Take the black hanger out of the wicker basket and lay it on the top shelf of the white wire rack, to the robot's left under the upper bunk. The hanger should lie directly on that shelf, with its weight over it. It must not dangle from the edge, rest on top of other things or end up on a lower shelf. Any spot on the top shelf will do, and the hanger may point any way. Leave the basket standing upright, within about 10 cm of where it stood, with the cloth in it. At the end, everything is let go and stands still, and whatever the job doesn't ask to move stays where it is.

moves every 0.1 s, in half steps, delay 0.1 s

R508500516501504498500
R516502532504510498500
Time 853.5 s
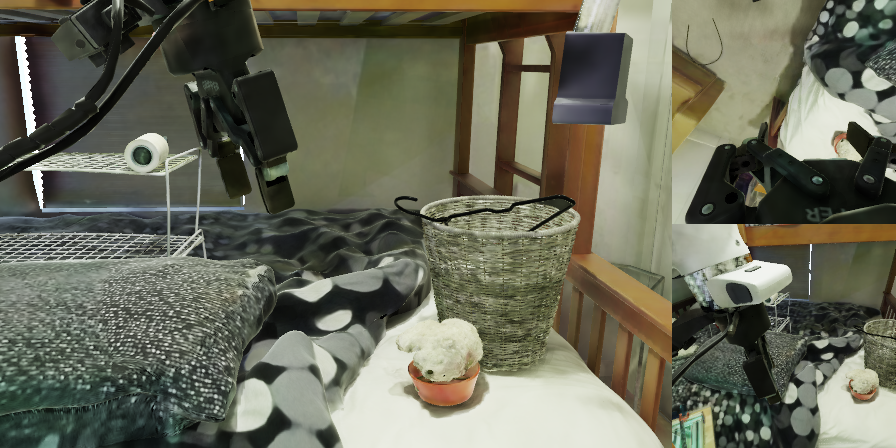C514 R490529372524597508451505587087e371477308

R539504580508524496493
R560506622512536494493
R576508654514546495489
R587508665514550498495
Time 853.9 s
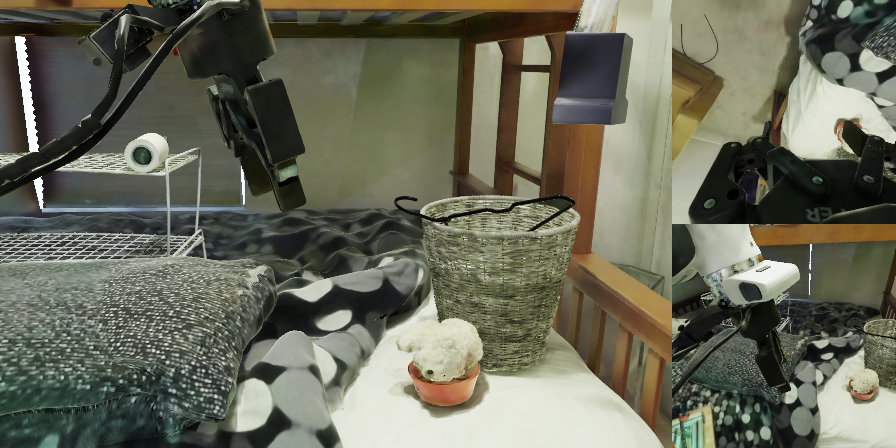C514 R495530385529595509464502593079e376472313

R596506670514552498491
R602506669517552498495
R601504671517552498490
R600504672517552498495
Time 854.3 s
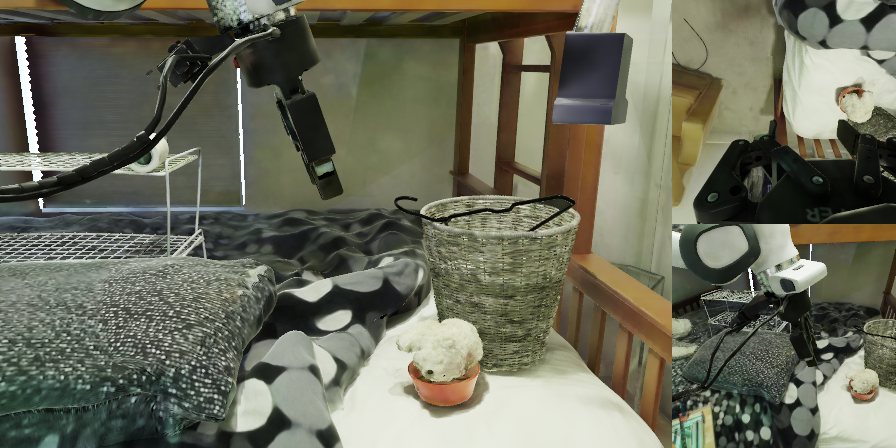C514 R507531408534594508488496599068e390462328

R600502672518552496491
R602502672516552495495
R605502672516552495489
R605502672518552493494
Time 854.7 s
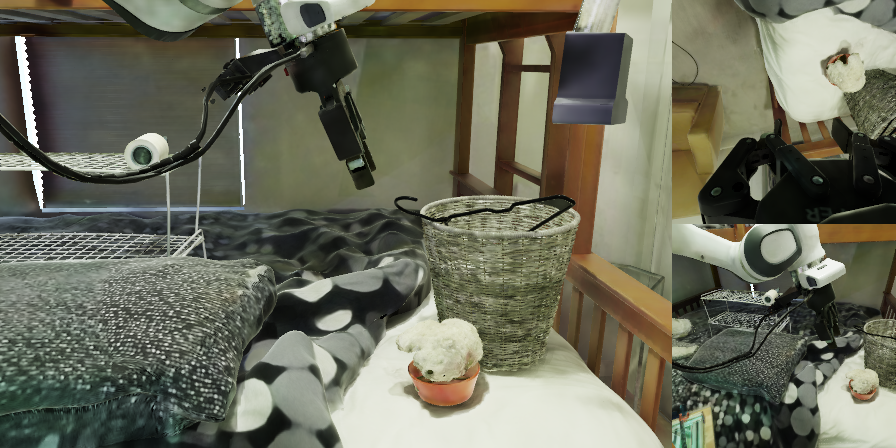C514 R518533432539592506513488598059e408458344

R608504674519552495490
R607508673521552496500
R609514670520552497491
R610520668518552499495
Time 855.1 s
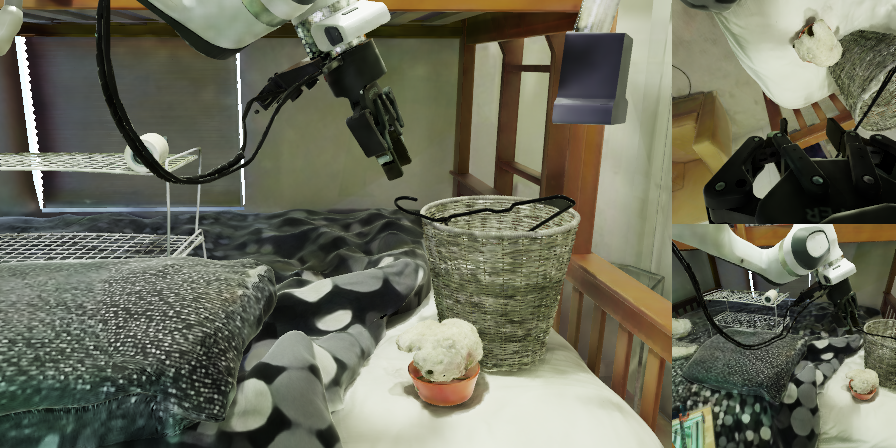C514 R531534455545589504535478591048e431461356

R613532665518552499492
R611542664518552499500
R609552644516548499494
R605558629513544500500
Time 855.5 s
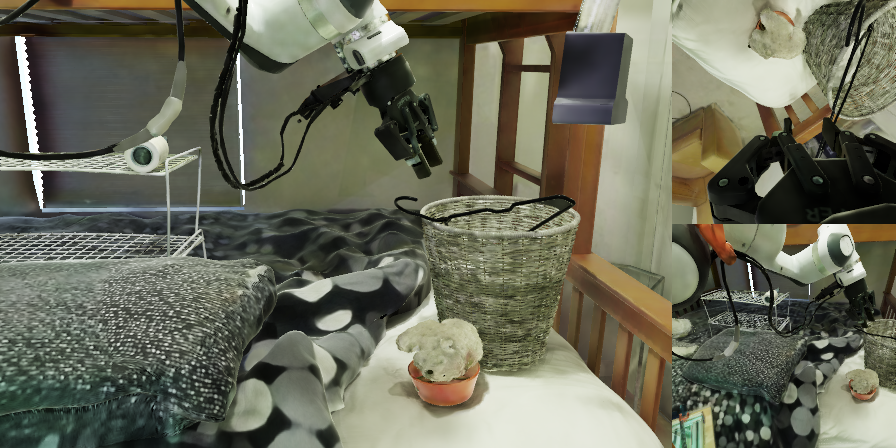C514 R544539477548588501555469578039e453474371

R585548596508534499500
R568534570507526498500
R545514540504518498500
R530496520501512498500
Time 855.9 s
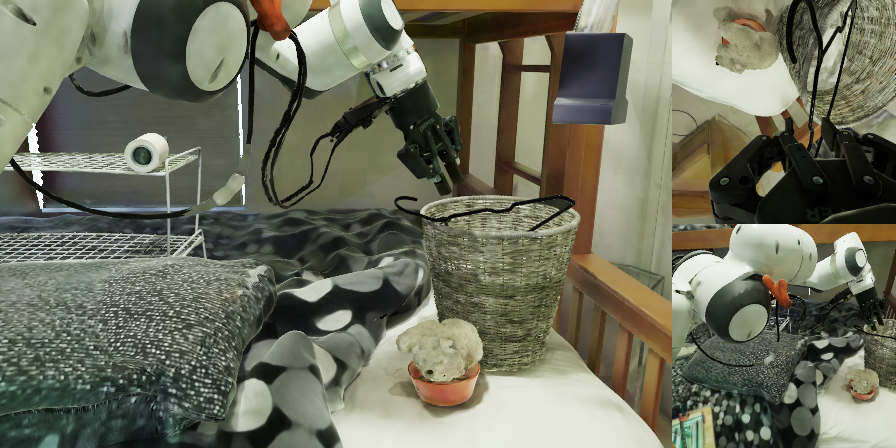C514 R554548489548588499564466569037e462489384

R517486508501508498500
R512482501500506497500
R508486499
R505490496
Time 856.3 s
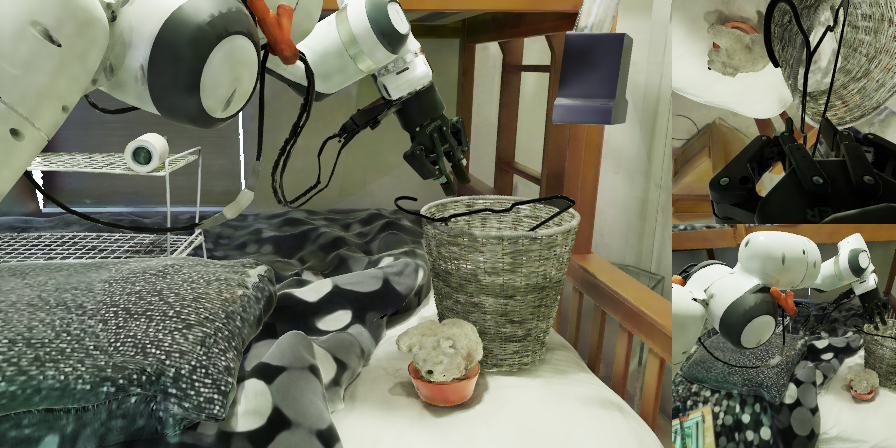C514 R556547490548588499565465567037e463493387

R503494500
hold
hold
hold
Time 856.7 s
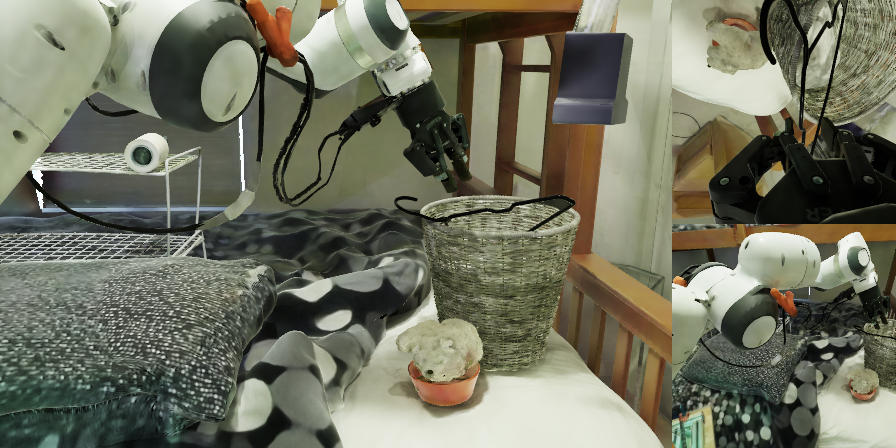C514 R556546490548587497566465567037e463494388

hold
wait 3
R503508500
R507516500
R519534502
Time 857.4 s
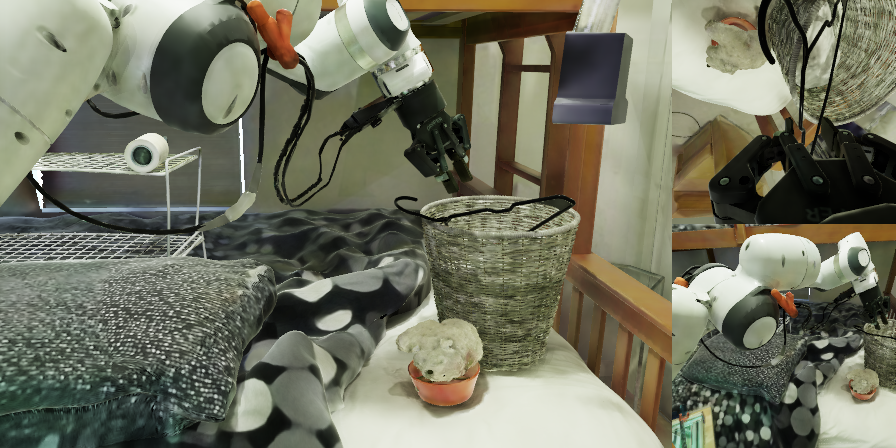C514 R556547490549587497566465567037e463494388

R528548504
R534554506
R535556510
R533546513
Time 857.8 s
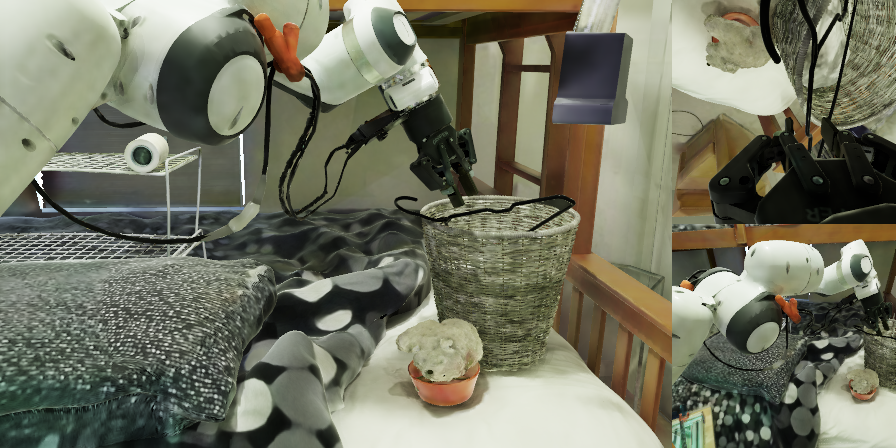C514 R559554488548588495567467566037e465497389

R529538515506496499500
R522524514506496499500
R517514513506496499500
R513506513506496499500
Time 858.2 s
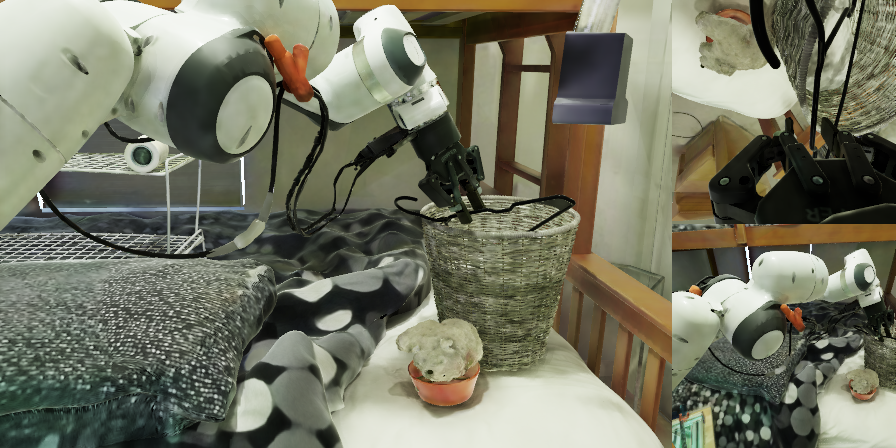C514 R562559489547588495568467566037e466501390

R510502513504496498500
R509500512504496498463
R507500513504496498463
R506500512504496498466
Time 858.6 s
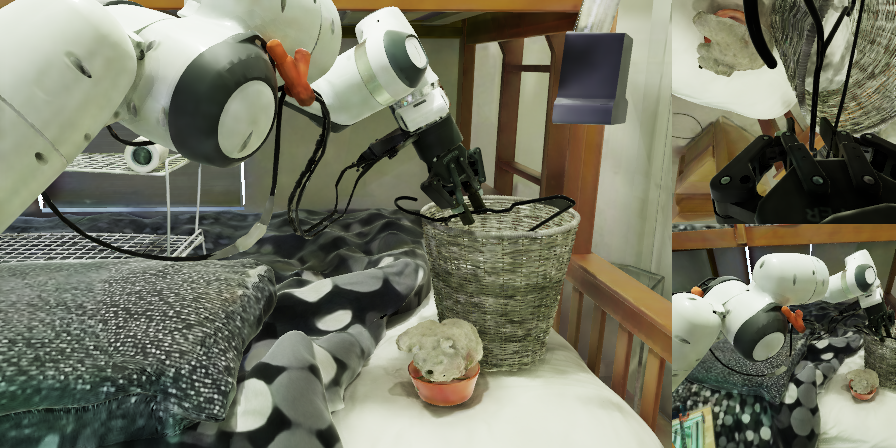C514 R563560489547588495568467566024e467501390

R507500510504496498475
R505502509504496498485
R504502505503496500492
R502502504500496500493
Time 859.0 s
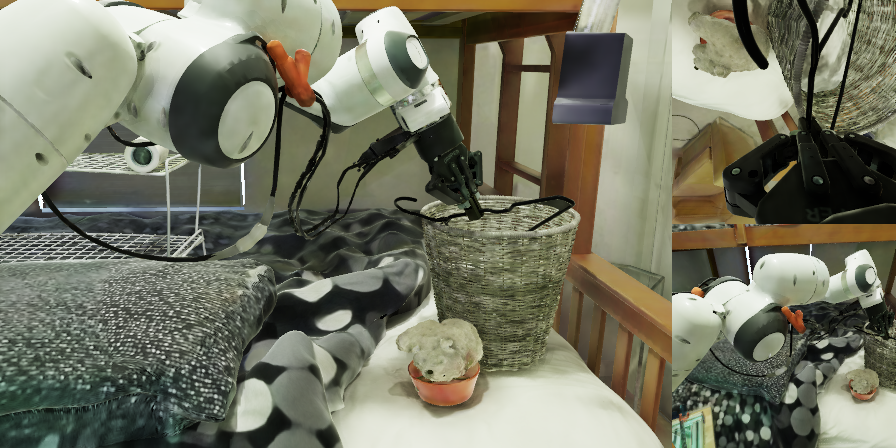C514 R563559490548587497567466566007e467501390

R500504503500496500493
R499504502
R499504502
R497504500
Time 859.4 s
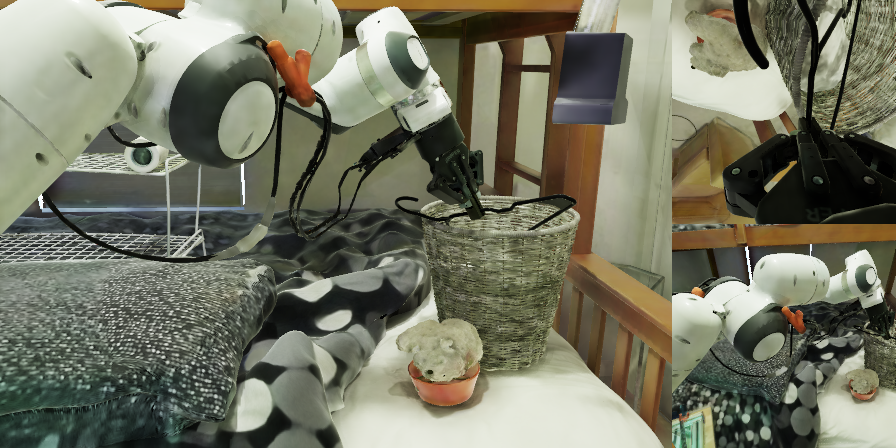C514 R564559490549587497566465567007e467502390

R496504499
R498488493502500501493
R500472487503500500493
R504434475510500497493
R505396461514500495493
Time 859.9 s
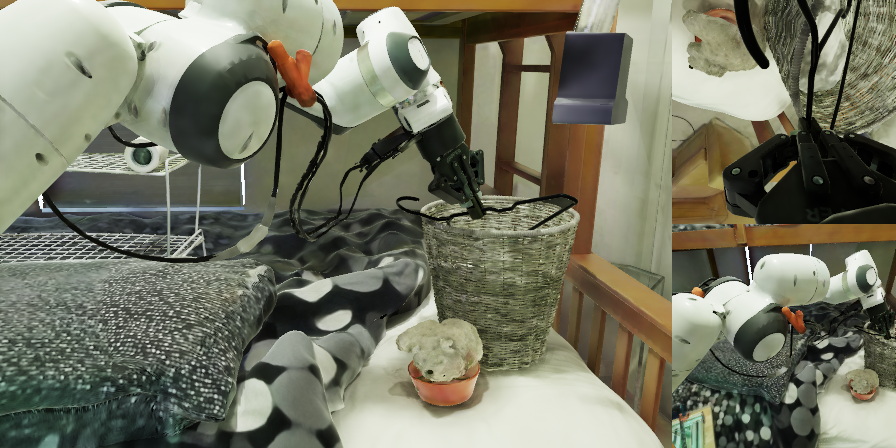C514 R565558491550587499565464567007e467500389

R503364450519502492493
R495350441525504491493
R488350440529504489493
R484360439533504487493
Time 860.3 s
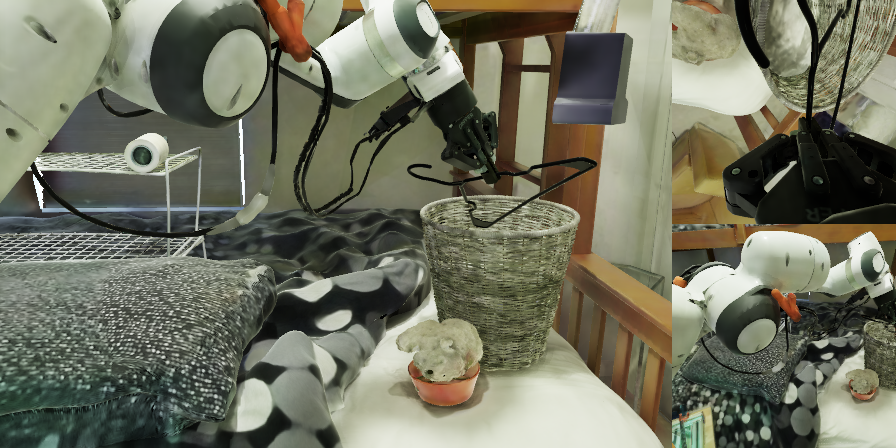C514 R570538488556582512561450562007e465489381

R479390446531506489493
R475418450526506492493
R473454459515508497493
R473480469509506502493
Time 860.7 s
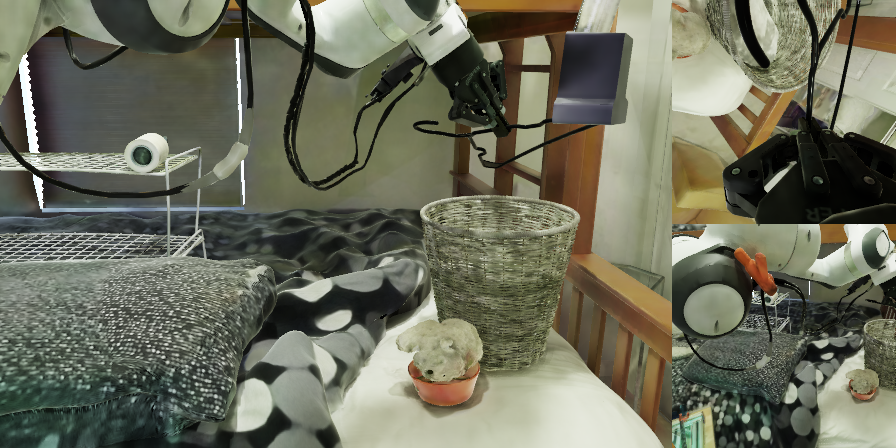C514 R570523483561575523556438554007e461479372

R476492479505506504493
R481494483504506505493
R485492483502506504493
R487490485503506502493
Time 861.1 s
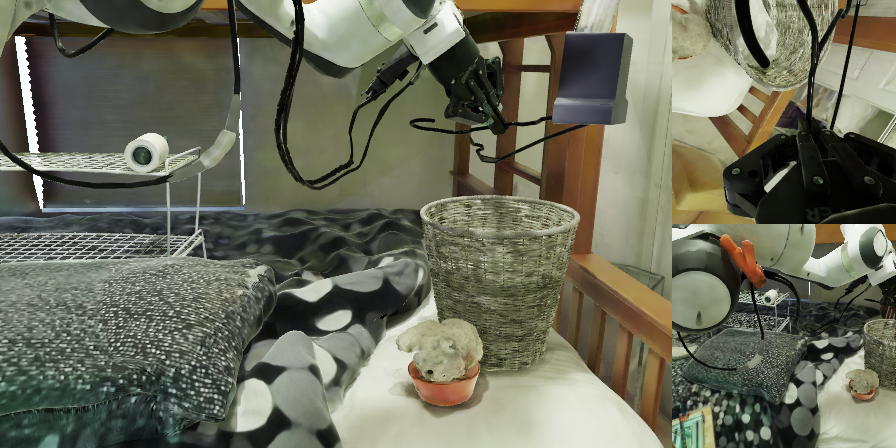C514 R569523482561576523557437554007e459476370

R488488486503506502493
R490492490
R495496494
hold
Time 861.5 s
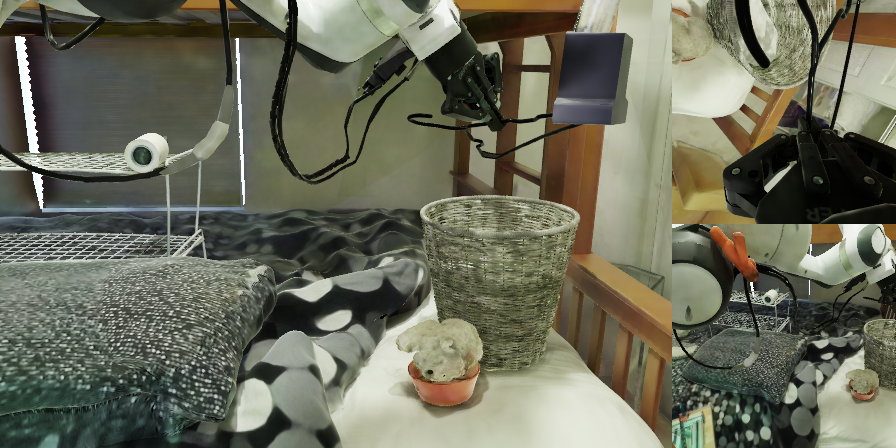C514 R567521481561576523558437551007e457475369

hold
hold
hold
hold
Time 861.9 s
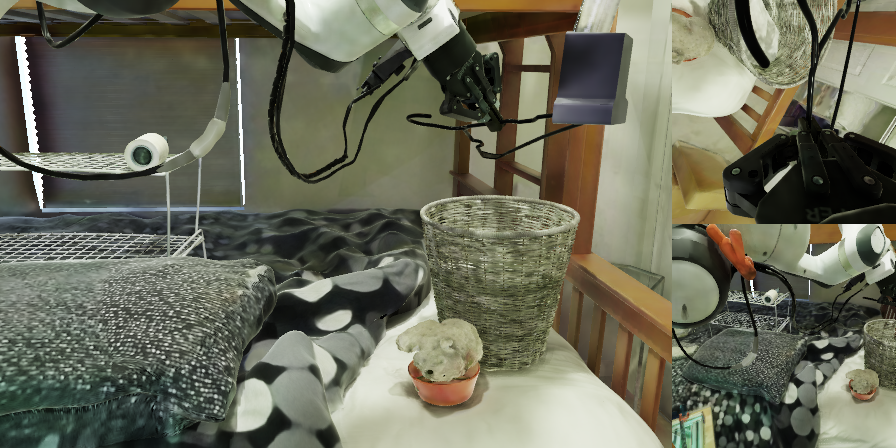C514 R567522480561576523559437551007e457474368

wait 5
R484498508500496500493
R466498512502492501493
R417496529502482504493
R374492539504472505493
R343488543502464504493
R330484538502460504493
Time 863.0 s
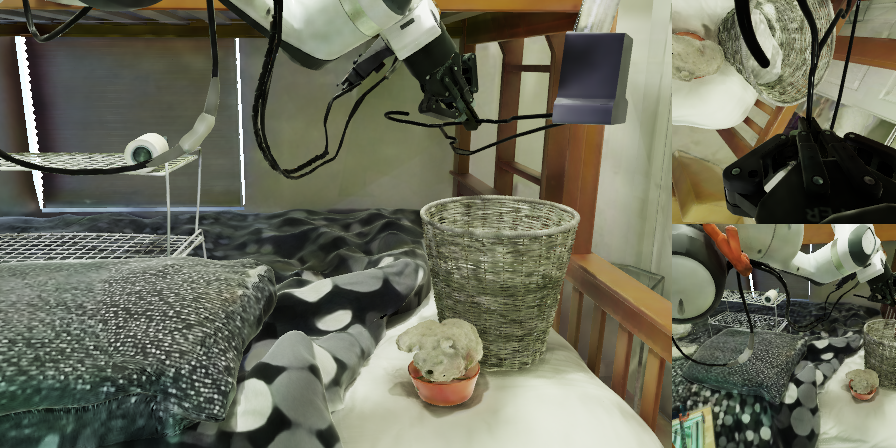C514 R553521489555577532556438555007e453471367

R327486531500460503493
R330490528502460501493
R334492526502462501493
R335494527502462501493
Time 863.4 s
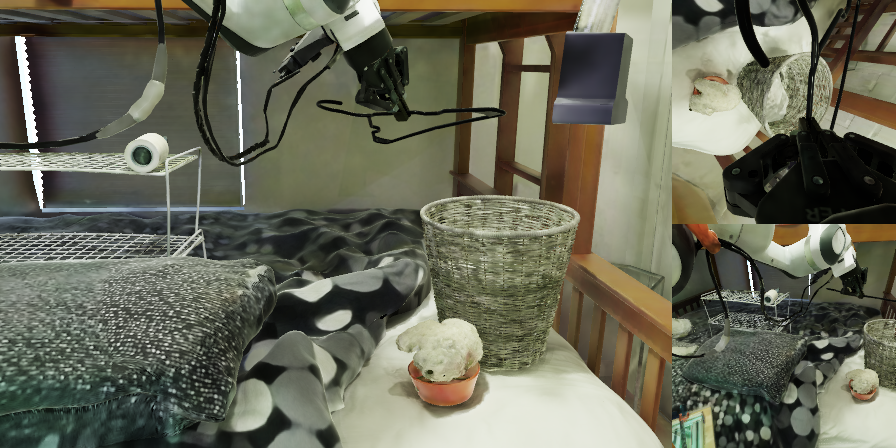C514 R530519497546578542548439563007e445466364

R338496530502462501493
R340494531503462500493
R342494535503464500493
R342494538503464500493
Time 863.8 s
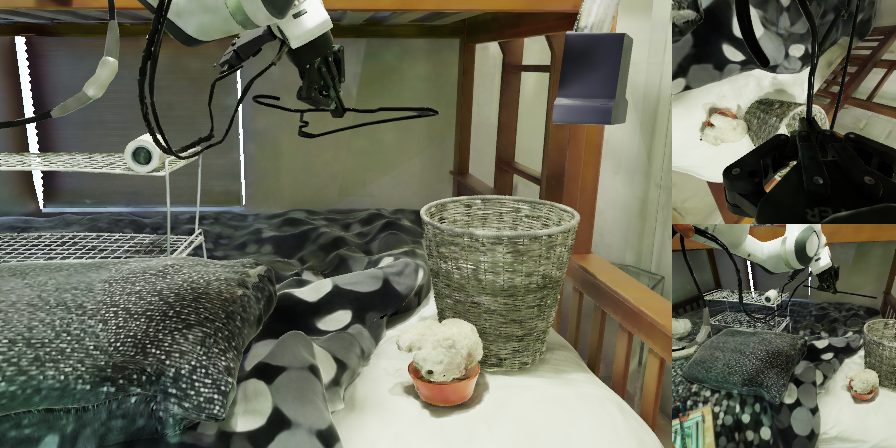C514 R504518504534579551537439570007e436463362

R341494539504464498493
R343494540506464499493
R344494542506464499493
R346494543506466502493
